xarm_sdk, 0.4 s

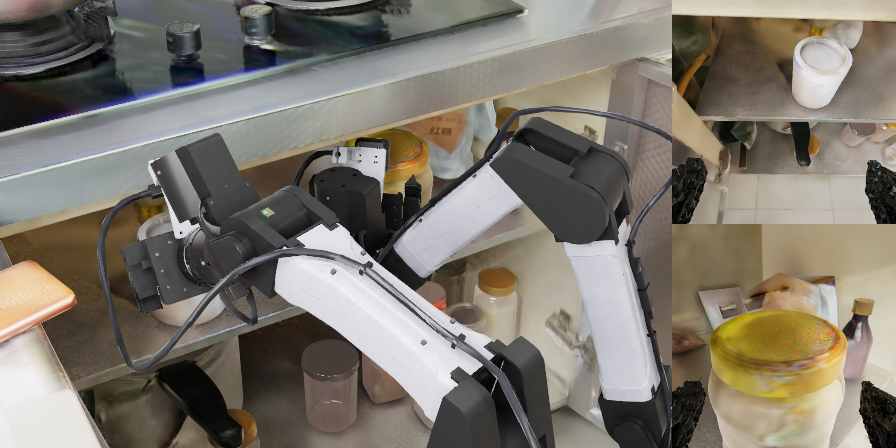R 445 -95 153, 73 -68 -1, -68 -73 2, 94. L 275 230 237, 82 -3 -58, -1 -100 3, 94. Camera -601 515 861, 75 -39 -54, -48 -88 -2
right.set_servo_cartesian([444.6, -95.1, 153.0, 112.1, -88.9, 25.0])
right.set_gripper_position(850)
left.set_servo_cartesian([275.1, 229.9, 237.3, 177.4, -54.8, 1.4])
left.set_gripper_position(850)

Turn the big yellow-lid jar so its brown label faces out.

right.set_servo_cartesian([445.8, -94.3, 152.3, 111.2, -88.9, 26.5])
